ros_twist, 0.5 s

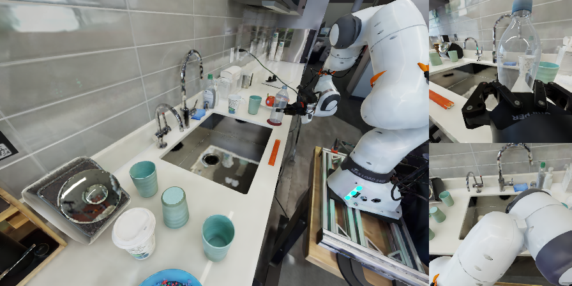R 374 -365 276, 87 50 -1, 50 -87 -2, 66. Camera 276 611 681, 35 -72 -60, -88 -48 5

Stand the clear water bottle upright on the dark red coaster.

twist: {linear: {x: 0.000, y: 0.000, z: -0.010}, angular: {x: -0.01, y: 0.00, z: 0.00}}
gripper: {position: 0.029}
